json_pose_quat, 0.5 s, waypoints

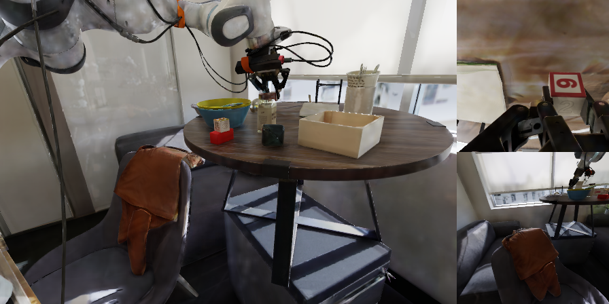R 808 -270 80, 48 -1 -88, -15 98 -9, 30. Camera 73 -610 186, 75 56 -36, 58 -81 -5
{"arm": {"position": [0.808, -0.270, 0.080], "rotation": [0.246, -0.084, 0.965, -0.026], "gripper": 0.030}}

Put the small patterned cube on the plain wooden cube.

{"arm": {"position": [0.603, -0.273, 0.179], "rotation": [0.231, 0.033, 0.972, -0.014], "gripper": 0.000}}
